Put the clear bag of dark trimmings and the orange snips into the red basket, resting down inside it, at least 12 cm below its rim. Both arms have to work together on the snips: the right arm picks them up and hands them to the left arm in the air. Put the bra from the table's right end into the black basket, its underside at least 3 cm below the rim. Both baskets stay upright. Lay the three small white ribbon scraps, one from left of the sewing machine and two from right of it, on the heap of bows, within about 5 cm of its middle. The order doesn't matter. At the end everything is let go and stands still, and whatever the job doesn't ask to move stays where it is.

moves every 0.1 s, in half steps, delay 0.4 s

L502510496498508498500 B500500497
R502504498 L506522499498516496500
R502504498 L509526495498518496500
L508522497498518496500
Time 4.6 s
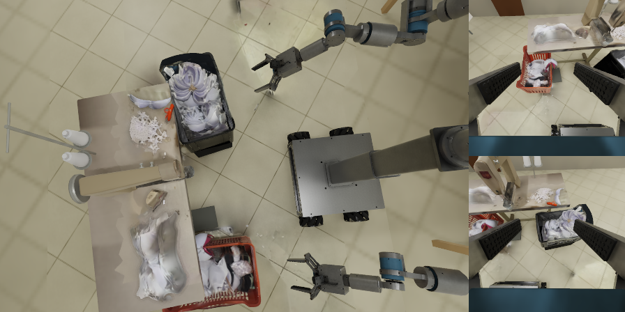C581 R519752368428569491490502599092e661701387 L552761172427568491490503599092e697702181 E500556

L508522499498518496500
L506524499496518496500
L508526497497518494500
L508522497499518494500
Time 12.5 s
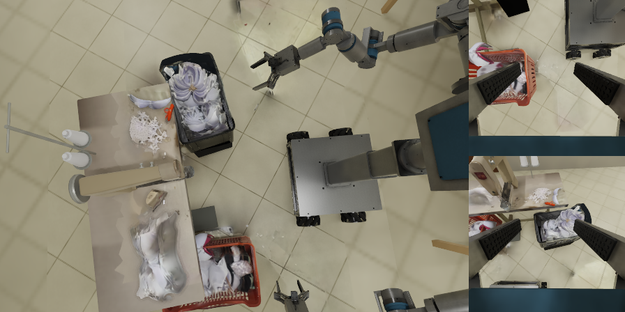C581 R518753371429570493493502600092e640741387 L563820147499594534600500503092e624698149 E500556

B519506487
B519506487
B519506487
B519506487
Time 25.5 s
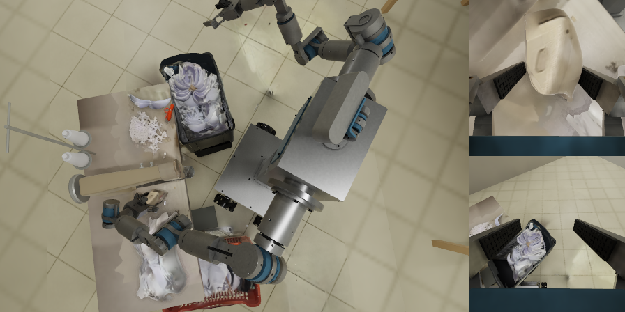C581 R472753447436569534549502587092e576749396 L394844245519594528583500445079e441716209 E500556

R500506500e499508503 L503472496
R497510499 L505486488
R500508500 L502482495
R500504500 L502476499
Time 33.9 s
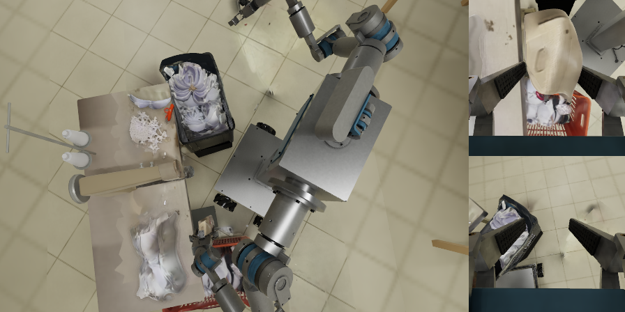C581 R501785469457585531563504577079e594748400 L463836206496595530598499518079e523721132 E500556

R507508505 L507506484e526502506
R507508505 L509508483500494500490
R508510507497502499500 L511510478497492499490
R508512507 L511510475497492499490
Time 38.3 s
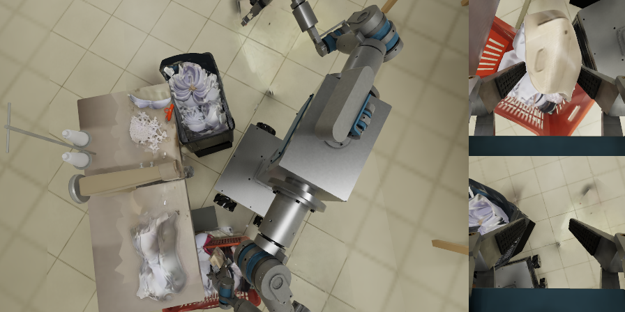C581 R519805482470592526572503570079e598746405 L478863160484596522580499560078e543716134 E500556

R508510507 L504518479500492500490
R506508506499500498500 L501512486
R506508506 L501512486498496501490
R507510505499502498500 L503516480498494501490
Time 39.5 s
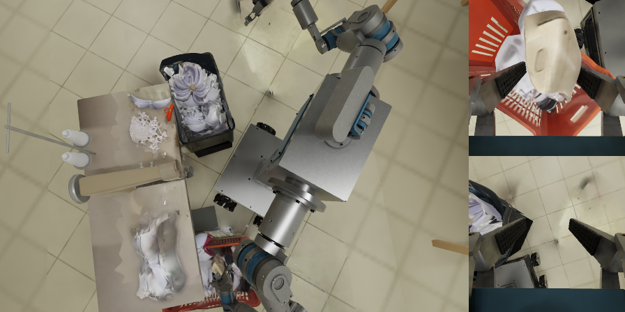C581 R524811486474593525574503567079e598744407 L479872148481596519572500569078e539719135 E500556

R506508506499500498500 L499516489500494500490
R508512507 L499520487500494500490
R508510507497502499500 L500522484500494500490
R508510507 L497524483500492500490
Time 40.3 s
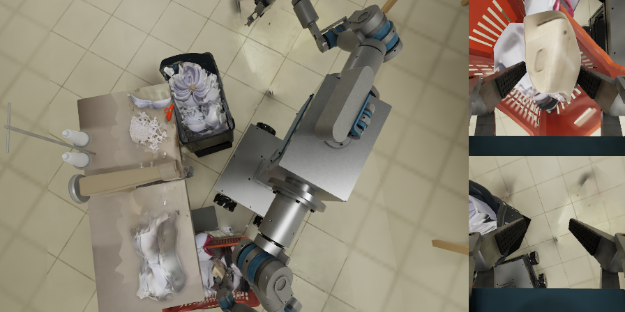C581 R528815488476594523575503566079e598744409 L480880140480597517566500576077e535725139 E500556

R508510507 L498526488
R506508506 L496518493
R506508506499502498500 L495518496
R508510507 L495522491
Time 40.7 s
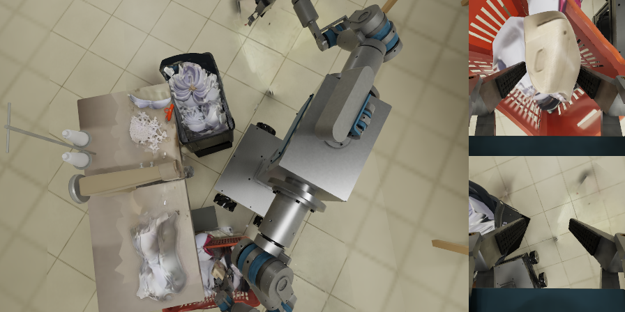C581 R529816490477595522576503565079e598743410 L480884137480597516565501576077e533729142 E500556

R508512507498502497500 L497526490
R510512506 L495528491
R506506506 L494518497
R506508503 L492518498
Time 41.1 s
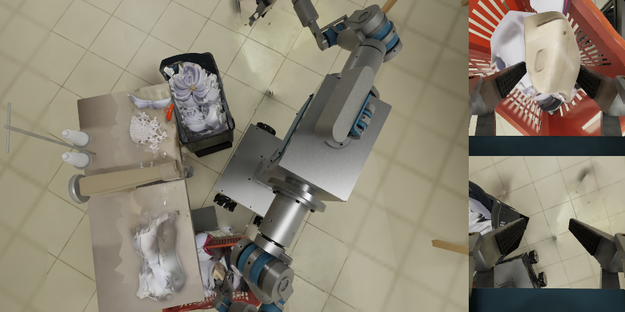C581 R531818491478595522576502565079e598743410 L480888135480597516564500577077e530733145 E500556

R507510505499500498500 L496524493
R509510509499502498500 L491526496
R509510509499502498500 L489528497
R507508505 L482518501
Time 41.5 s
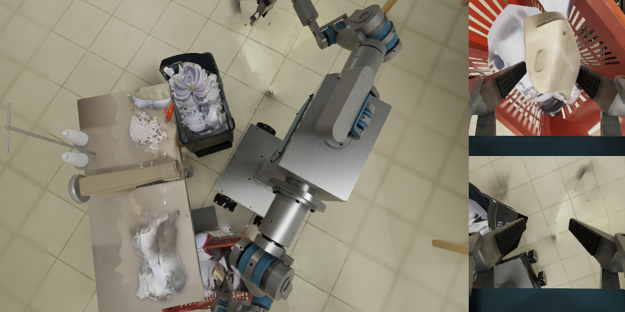C581 R532820492480596522577501564079e597742411 L480893133480597516564500577077e522739151 E500556

R507510505497500499500 L493522495
R507510505 L496526493
R507512508499502498500 L498530492
R508514507 L496530493
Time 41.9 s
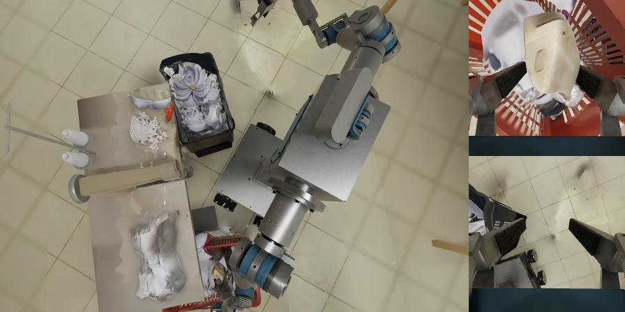C581 R534822493481596521577501563079e597743413 L479898133480597517564500577077e509744156 E500556

R506510506 L497522495
R507512505499502498500 L497522495
R507510505 L496526493
R508512507499502498500 L498530492
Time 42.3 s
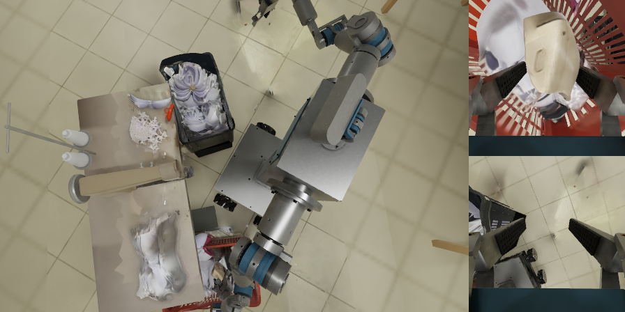C581 R536824495482596520578501562079e597747414 L478903131480596517564500577077e508749155 E500556

R509512509 L498530492
R506510506499500498500 L497522495
R507512505 L497522495
R508510507499502498500 L498524492
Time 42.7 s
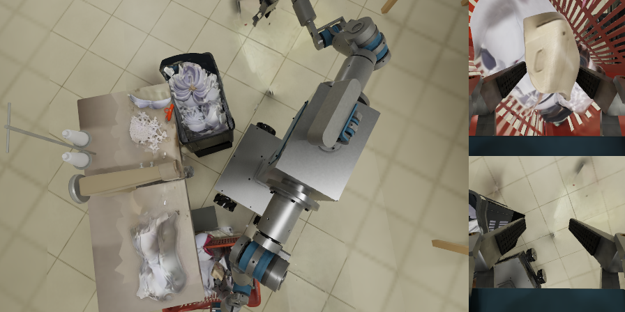C581 R538826496484597519579501562079e597751416 L478907130480596517564500577077e507754155 E500556

R508514507496502497500 L497530490
R508512507 L495530491
R506508506 L497522495
R505508504 L498520497
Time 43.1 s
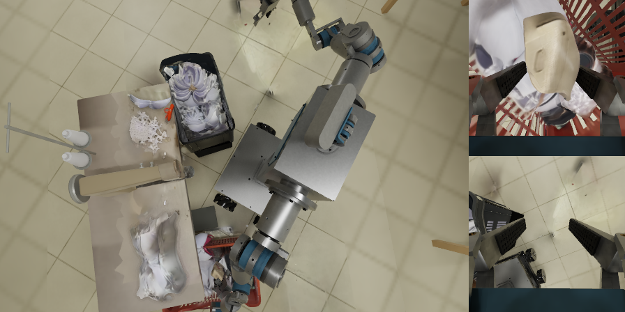C581 R539827497484597519579501561079e597755418 L478911129480597517563500577077e507759154 E500556

R507508505499502498500 L497520495
R507512505 L499522494
R506508506 L497520495
R506508506 L497518495
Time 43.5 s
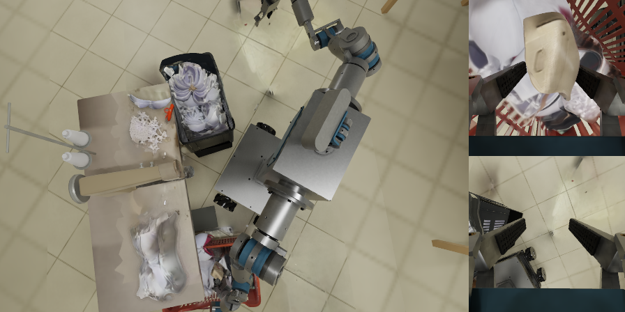C581 R541830498486597517580501560079e596759420 L477917127480597517564500577077e506764153 E500556

R505508504499502498500 L498516497
R504506503 L501512497
L501512497
L498512497
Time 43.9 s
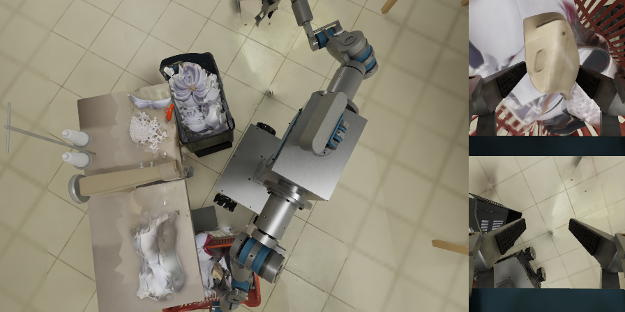C581 R542831499487598517580500560079e596763422 L476921126480596517564500577077e506769153 E500556

L498512497
L499510498
L499510498
L499510498
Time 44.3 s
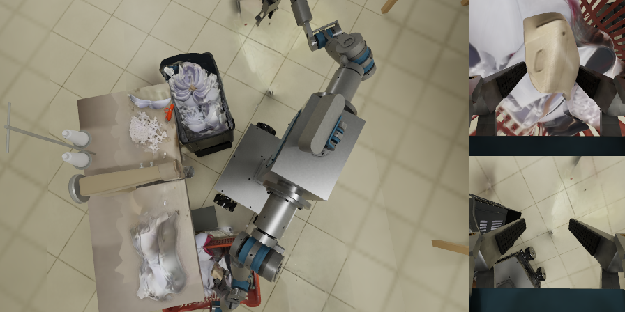C581 R543832500488598517581500559079e595765423 L476923125480597517564500577076e506771153 E500556

L499508498
L499510498
L499508498
L501510497
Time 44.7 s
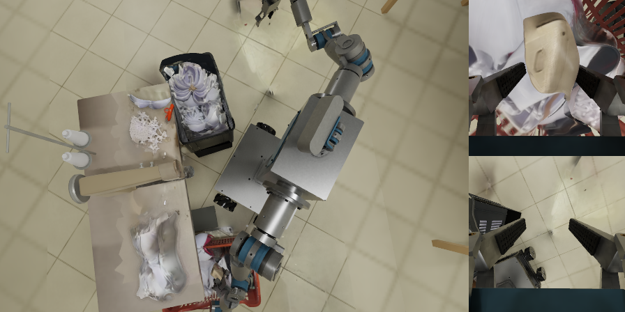C581 R543832500488598517581500559079e595766423 L476925125480597517563500577076e505773152 E500556

L499508498
L499510498
L499508498
L499510498
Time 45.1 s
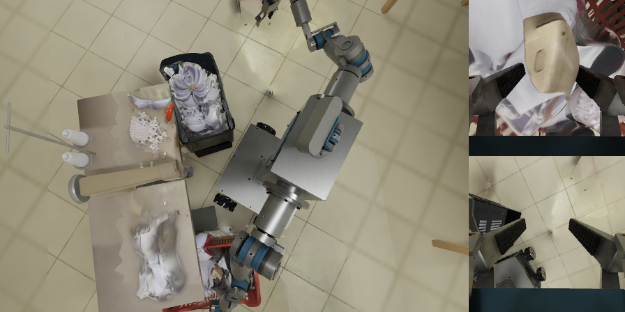C581 R543832500488598517581500559079e595767423 L475926125480596517563500577076e505774152 E500556

L499508498
L500506500500500500518
L500502500500500500518
L500502500500500500516
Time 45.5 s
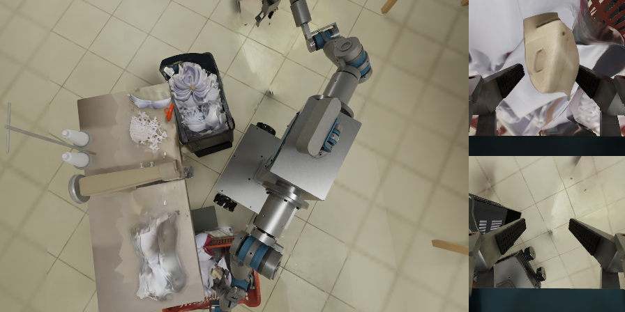C581 R543832500488598517581500559079e595769424 L475928125480596517563500577076e505776152 E500556

L500502500500500500506
hold
hold
hold
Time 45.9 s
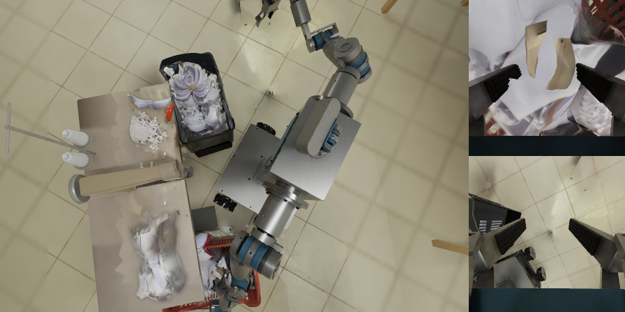C581 R543832500488598517581500559079e595769424 L475928125480596517563500577088e505777152 E500556

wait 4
L502490499
L503478496501502502500
L506470494501504502500
L507470496
L503478498500502500500
R500504500 L514478492500506500500e559480474
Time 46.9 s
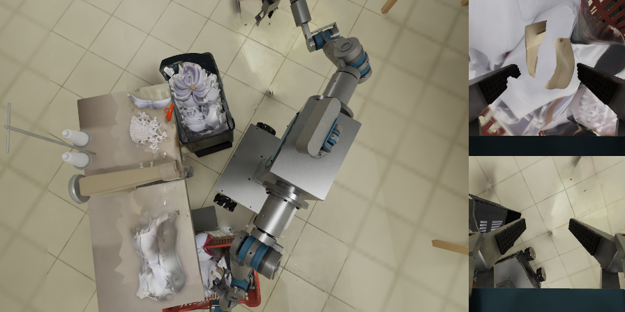C581 R543831500487598517581500559079e595769424 L475927125480596517564500577091e506776151 E500556

R500506500 L513474495
R500504500 L509470495500504500500
L510472494
L508480493
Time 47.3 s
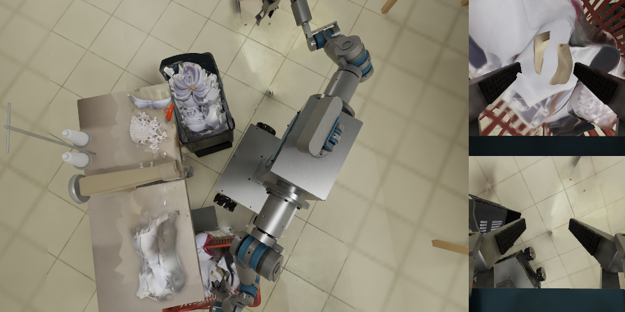C581 R543831500488598517581500559079e595767424 L475922123479596518565500576091e514771147 E500556

L506480499501502502500
L507474501501504502500
L510470501501504502500
L508470502
